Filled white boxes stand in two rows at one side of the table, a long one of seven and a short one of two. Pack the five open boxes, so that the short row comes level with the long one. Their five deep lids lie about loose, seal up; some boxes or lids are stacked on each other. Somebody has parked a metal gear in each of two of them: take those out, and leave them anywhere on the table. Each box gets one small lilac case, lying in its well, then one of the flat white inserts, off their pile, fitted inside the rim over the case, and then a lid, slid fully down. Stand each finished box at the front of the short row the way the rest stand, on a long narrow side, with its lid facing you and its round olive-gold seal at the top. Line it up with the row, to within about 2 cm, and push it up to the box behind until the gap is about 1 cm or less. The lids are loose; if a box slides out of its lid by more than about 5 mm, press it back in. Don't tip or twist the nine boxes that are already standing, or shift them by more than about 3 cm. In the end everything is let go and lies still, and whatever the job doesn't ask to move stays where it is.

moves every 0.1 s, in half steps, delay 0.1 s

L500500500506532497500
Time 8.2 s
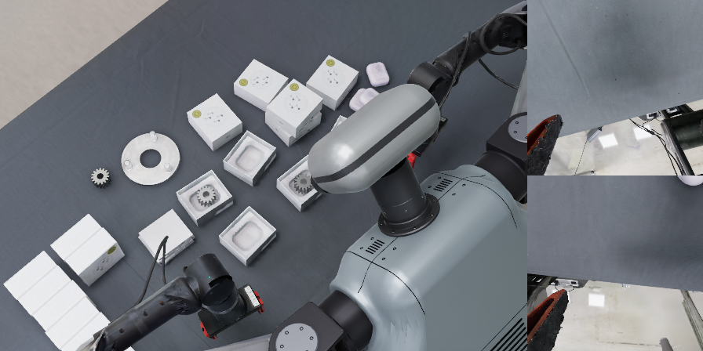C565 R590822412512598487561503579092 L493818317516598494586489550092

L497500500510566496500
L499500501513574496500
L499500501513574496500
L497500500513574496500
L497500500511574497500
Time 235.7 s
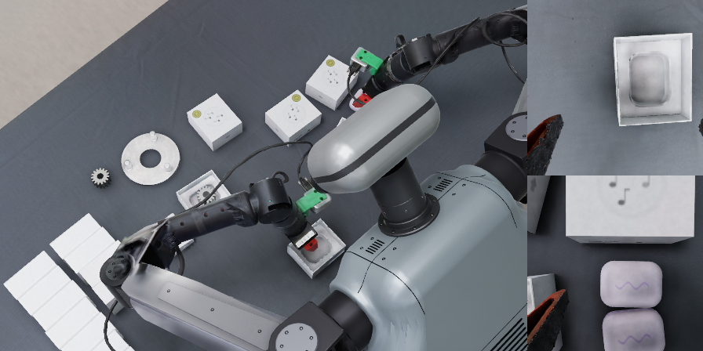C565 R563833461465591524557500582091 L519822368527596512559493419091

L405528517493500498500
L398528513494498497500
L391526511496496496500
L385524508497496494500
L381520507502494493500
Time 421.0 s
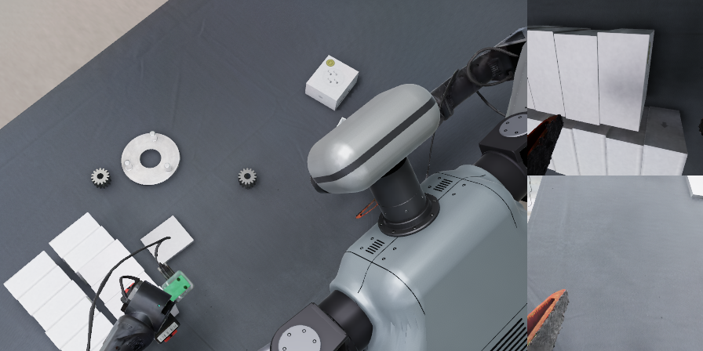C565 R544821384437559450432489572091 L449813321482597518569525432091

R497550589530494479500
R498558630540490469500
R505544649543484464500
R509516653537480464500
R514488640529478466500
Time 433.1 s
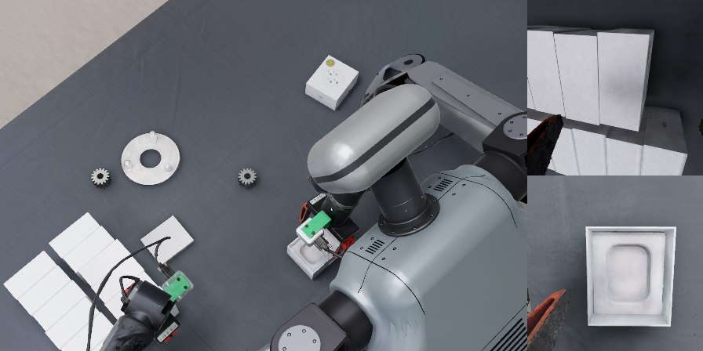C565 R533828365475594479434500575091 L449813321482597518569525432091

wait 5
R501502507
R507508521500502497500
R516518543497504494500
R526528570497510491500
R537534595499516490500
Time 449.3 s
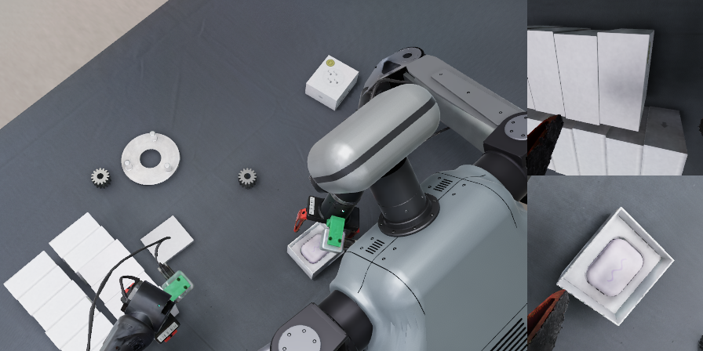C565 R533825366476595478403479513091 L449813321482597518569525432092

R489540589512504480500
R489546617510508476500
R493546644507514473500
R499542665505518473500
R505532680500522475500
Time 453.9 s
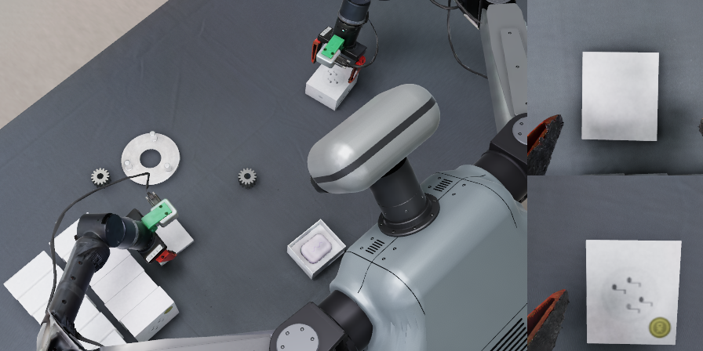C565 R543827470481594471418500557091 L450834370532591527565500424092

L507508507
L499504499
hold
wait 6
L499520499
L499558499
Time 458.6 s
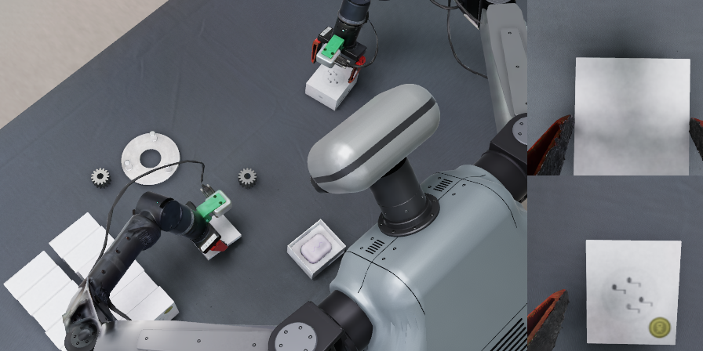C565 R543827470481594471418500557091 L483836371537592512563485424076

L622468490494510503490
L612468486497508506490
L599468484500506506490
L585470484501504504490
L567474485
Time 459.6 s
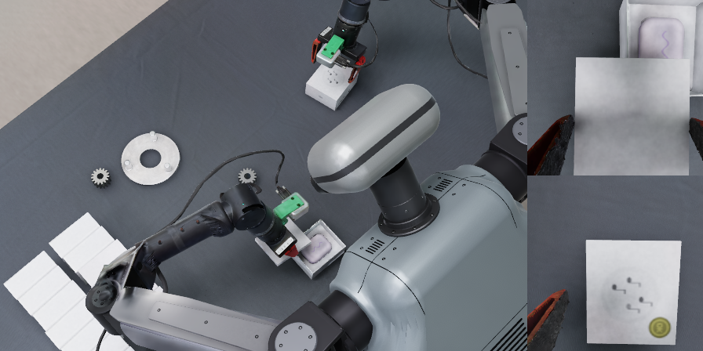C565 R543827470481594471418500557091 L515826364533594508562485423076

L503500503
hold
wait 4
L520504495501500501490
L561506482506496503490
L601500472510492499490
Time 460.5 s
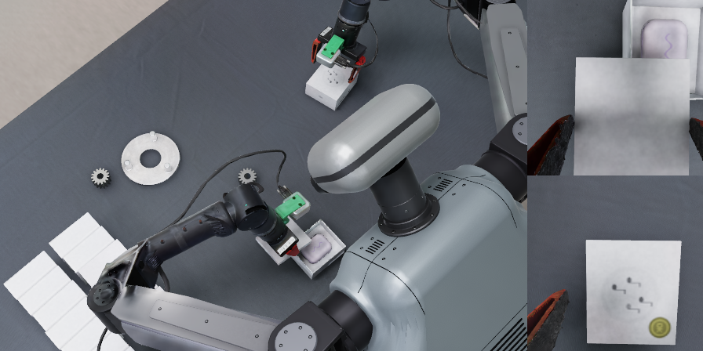C565 R543827470481594471418500557091 L518827364529595512565489425076

L597492473510496493490
L551492489507502496490
L510498499
hold
hold
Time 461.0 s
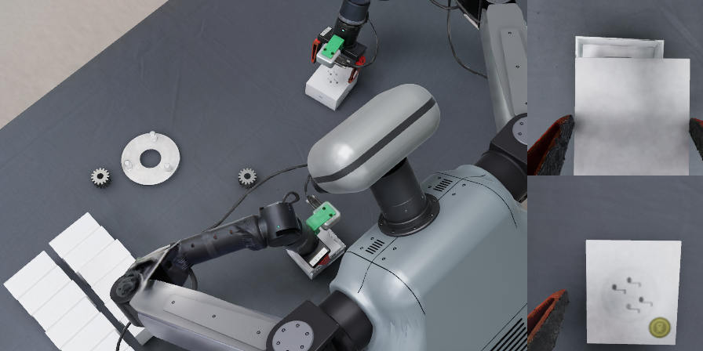C565 R543827470481594471418500557091 L530826360532593516566491425076

hold
L501510504
L506528511500500497490
L508534511
L506522506
L503506503
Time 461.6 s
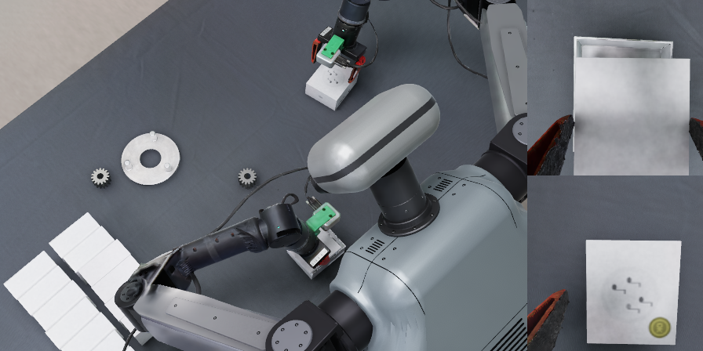C565 R543827470481594471418500557091 L531831362532593516566490426076

hold
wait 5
L504504504
L507510507
L507512507
L507512507500502500490
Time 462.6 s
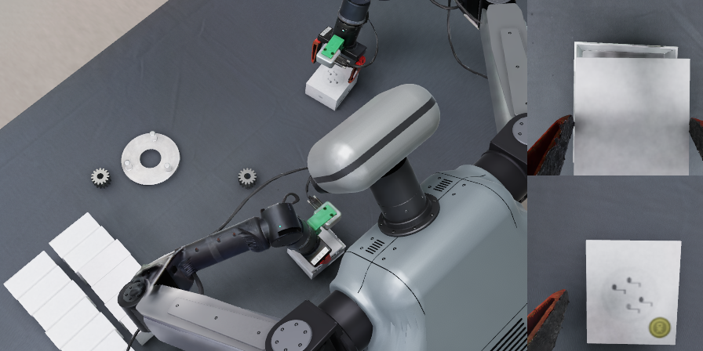C565 R543827470481594471418500557091 L532832363533593516566490426076

L504508507
L504504507
L503500509
L503500509
L503500509
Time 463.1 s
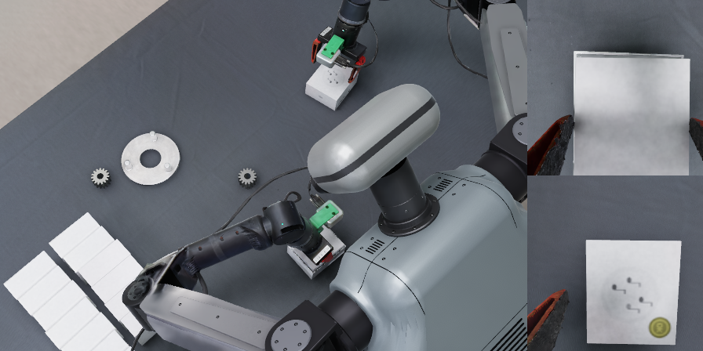C565 R543827470481594471418500557091 L533833365533593516566490425076

L503500509
L503502506504500504490
L500504503507502507490
L501506499508502509490
L503504494510502507490
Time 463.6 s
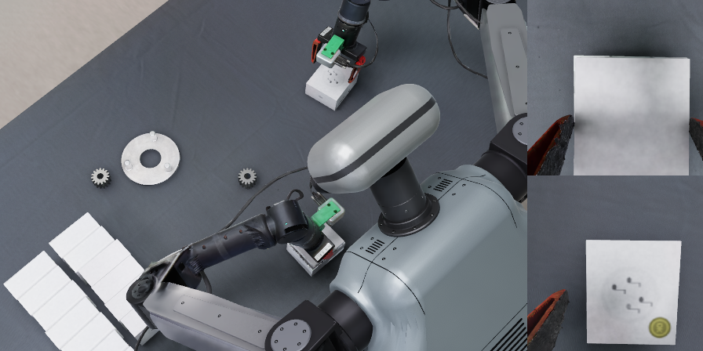C565 R543827470481594471418500557091 L533835366529594520566496425076

L503502494507502502490
L503502494504502499490
L499502496504500496490
L499502493503500494490
L494502494504500496490
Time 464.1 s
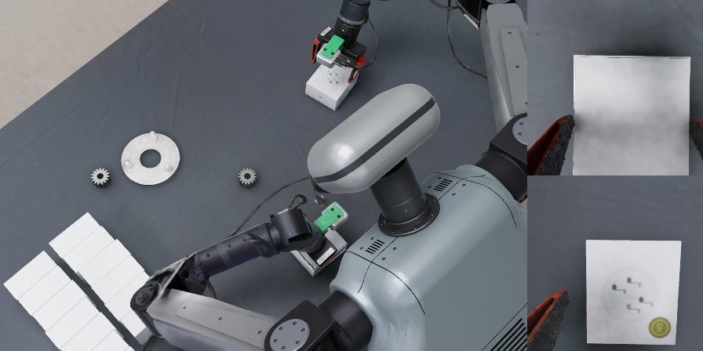C565 R543827470481594471418500557091 L534835366530592525565499424076

L496500496504500496490
L494500494503498494490
L494500494
L494500494501500499517
L497500494501500499517
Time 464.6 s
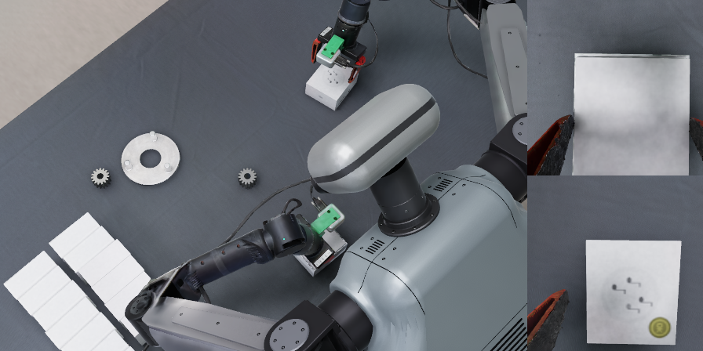C565 R543827470481594471418500557091 L534835366534590527565499424077

L496500496500500500514
L497500497
hold
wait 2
L499488499
L499476499
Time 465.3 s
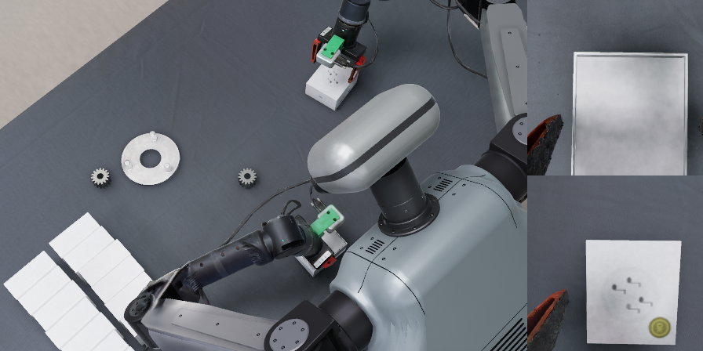C565 R543827470481594471418500557091 L534835365534590528565499424091

L499470501
L500482500
L503482500
L503474500
L503466503
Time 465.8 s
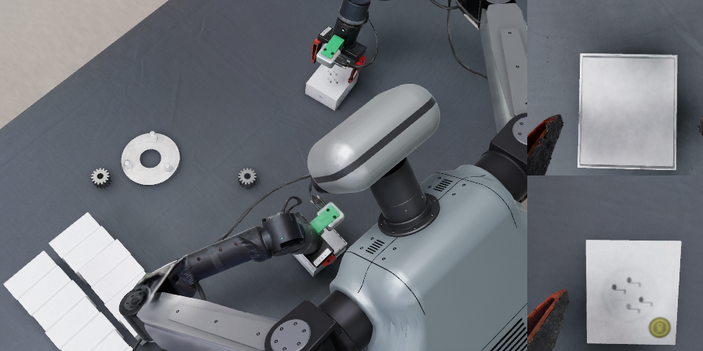C565 R543827470481594471418500557091 L533829365534590528565499424091

L501468501
L503470500
L503478500
L504488501
L503496500
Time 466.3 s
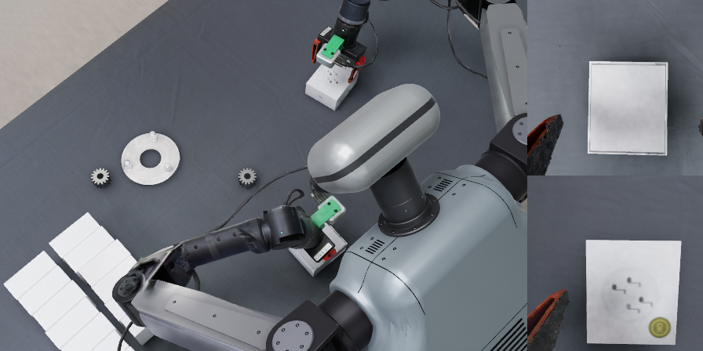C565 R543827470481594471418500557091 L533823365534590528565499424091

hold
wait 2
L493500496499496499500
L468504484492486497500
L434508467483470494500
L402508454479454493500
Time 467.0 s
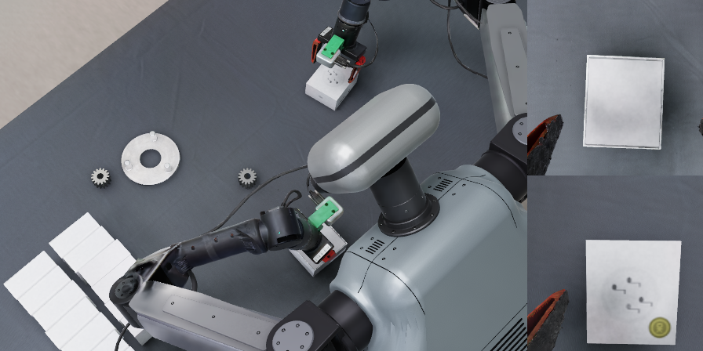C565 R543827470481594471418500557091 L529823363534591526571493430091

L385504439475444488500
L379498428475436486500
L379488422475430486500
L392482421478428486500
L406474430482432484500
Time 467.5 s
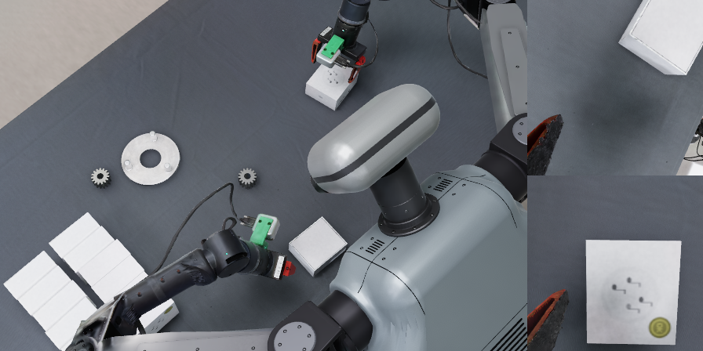C565 R543827470481594471418500557091 L504821346533591524594471480091

L426474435486440486500
L444478451492452489500
L466486468496470493500
L483494486499486499500
L494498497
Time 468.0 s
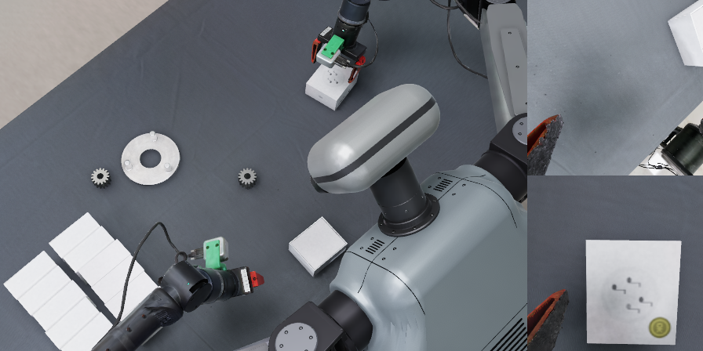C565 R543827470481594471418500557091 L492817336532591528592463515091

hold
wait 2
R501506499504500504500
R503514497507500510500
R507518493507498510500
R517524497506500509500
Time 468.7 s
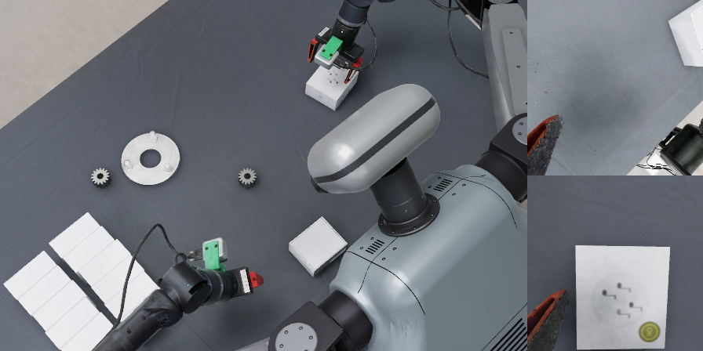C565 R541828470475594475417493556091 L493817336532590528592463514091

R516524496506502509500
R517524495507502510500
R514526495
R514528497
R509526497
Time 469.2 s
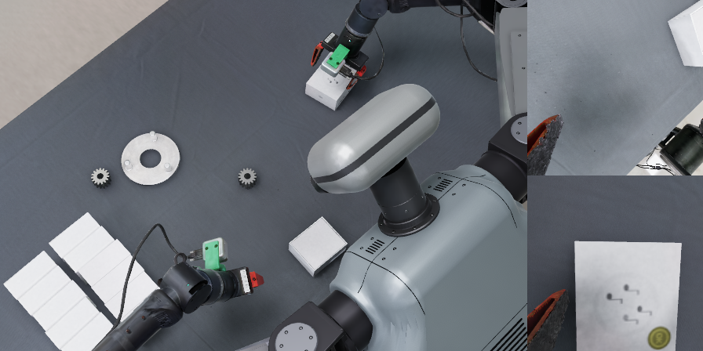C565 R543833469469593480419485556091 L493817336532590528592463514091

R504526496
R500520503
R493514504
R489508506
R487506504
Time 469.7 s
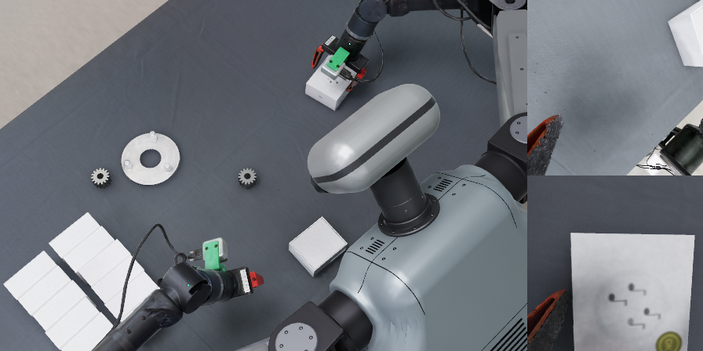C565 R542836471469593480419485556091 L493817336532590528592463514091

R490508501497498497500
R496512499497498494500
R497514497496500493500
R497516497494500494500
R499516496494498491500
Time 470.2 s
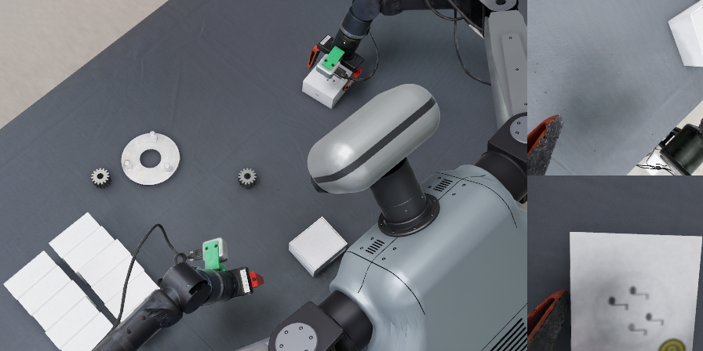C565 R541838472472593478418489557091 L493817336532590528592463515091

R503516492492498489500
R502514490492498489500
R502514493492500489500
R500512492493500493460
R499508493497498497460
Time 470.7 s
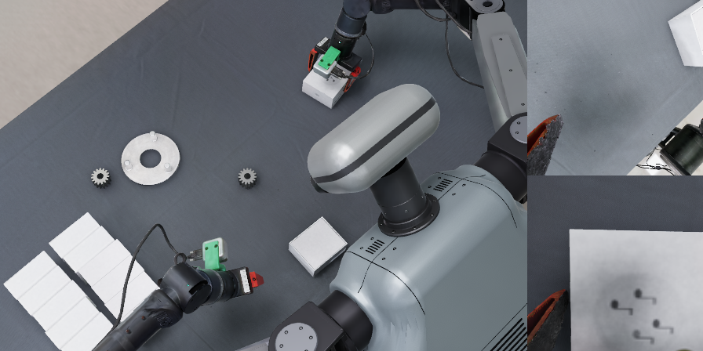C565 R541840472479594473418498557088 L493817336532590528592463515091

R502506493499498499460
R502506493499498499460
R502506493499498499460
R503494494
R503482494
R503476497
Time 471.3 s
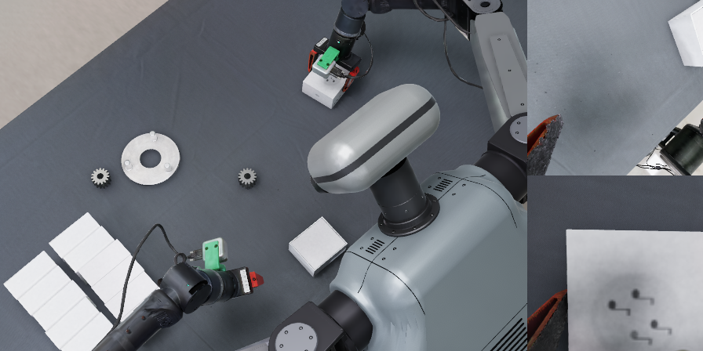C565 R541840471480594472418500557088 L493817336532590528592463515091

R500468500
R499462504
R500470508
R501484507
R501490504
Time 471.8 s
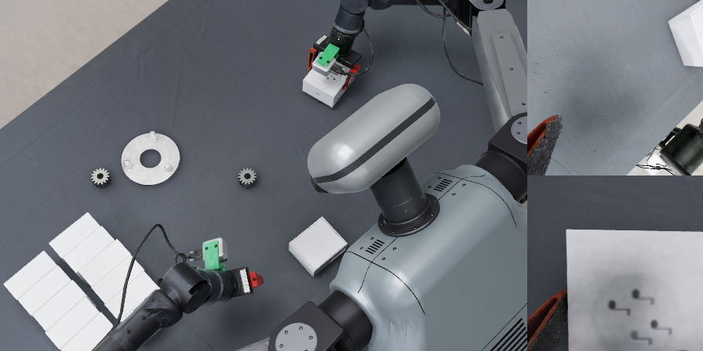C565 R541835470481594472417500556088 L493817336532590528592463515091

R501492504
R501492504
R501492504
R501494504
hold
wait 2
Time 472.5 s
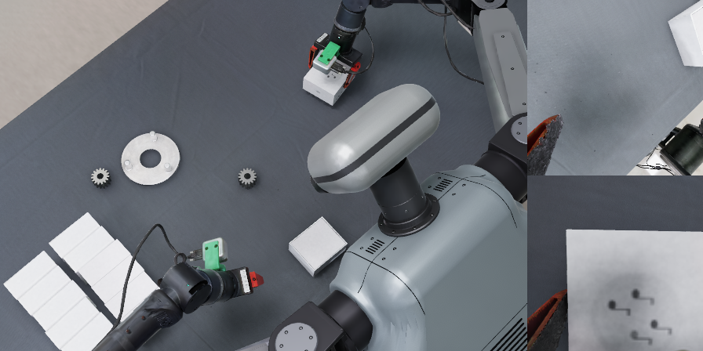C565 R541834471480594472417500556088 L493817336532590528592463515091

hold
R499500496
R493500484500502497490
R483502469499502496490
R477502453499498496490
R471500436500498494490
R466500419499498493490
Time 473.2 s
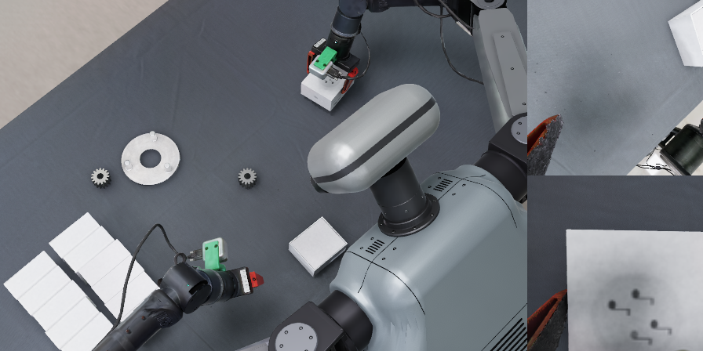C565 R538834463483594472420503560088 L493817336532590528592463515091

R464498409499498493490
R466496402500500494490
R469494394500498494490
R472492388500498494490
R475490385501500496490
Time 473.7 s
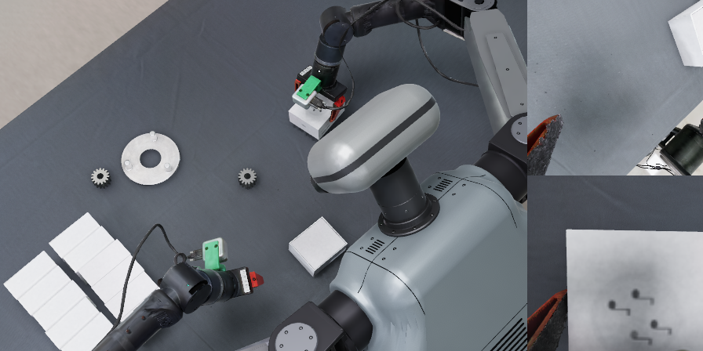C565 R531832441488595473423509563088 L493817336532590528592463515091

R479486384501500499490
R487484387501500501490
R493484392500500503490
R497484397500500503490
R501484404500502503490
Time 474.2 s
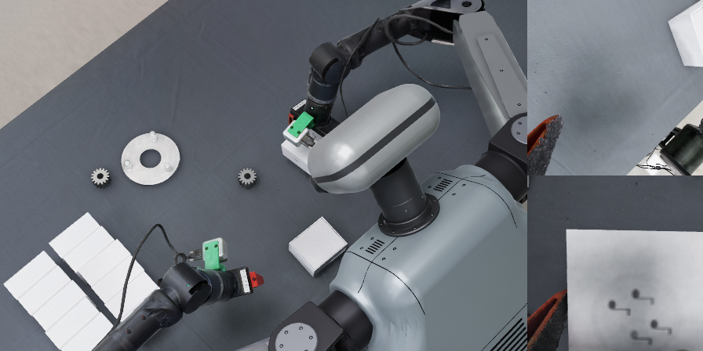C565 R528827416487596475427508568088 L493817336532590528592463515091

R504484412497500503490
R507484424496500504490
R505486439
R505490453497500503490
R502496470
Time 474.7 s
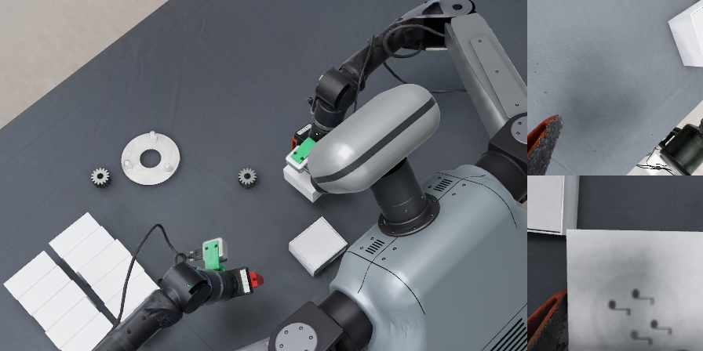C565 R529823401484595474429507570088 L493817336532590528592463515091

R500500483
R500502492
R502504493
R500504494
R500504494
R500504494
R500502494
